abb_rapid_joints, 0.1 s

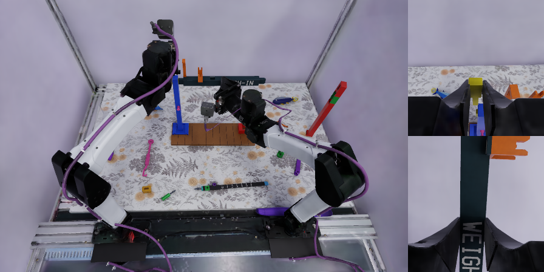R joints 33 88 59 27 -2 -91, 435 -59 317, 82 57 -3, 1 3 100, 28. L joints -32 91 99 -14 -31 -4, 446 125 422, 100 -3 -9, -3 -100 0, 15. Camera -199 42 899, 57 -4 -82, -3 -100 2
T_ROB_R: MoveAbsJ [32.8,88.5,59.2,27.4,-2.1,-91.1], vmax, fine, tool0;
T_ROB_R: g_MoveTo 28.4;
T_ROB_L: MoveAbsJ [-32.2,91.2,98.6,-14.4,-30.8,-3.6], vmax, fine, tool0;
T_ROB_L: g_MoveTo 14.6;

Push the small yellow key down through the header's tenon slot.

T_ROB_R: MoveAbsJ [33.6,89.5,59.7,27.7,-1.2,-91.2], vmax, fine, tool0;
T_ROB_R: g_MoveTo 0.0;
T_ROB_L: g_MoveTo 0.0;
